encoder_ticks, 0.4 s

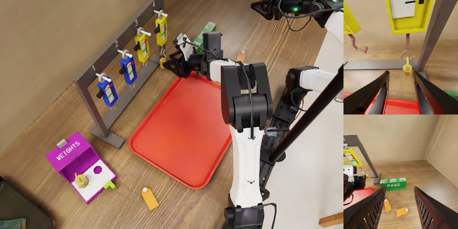R joints -49 40 38 -24 -39 -17, 244 -367 277, 93 -12 -34, -12 -99 1, 57. L joints -54 133 89 7 -53 -25, 442 -124 112, 93 7 -36, 5 -100 -7, 47. Camera 110 415 794, 26 -44 -86, -86 -51 0
1488,2503,2482,1771,1608,1849,57,1436,3559,3066,2130,1450,1762,47

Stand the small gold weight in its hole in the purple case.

1488,2503,2482,1771,1608,1849,58,1476,3656,3155,2114,1517,1725,47
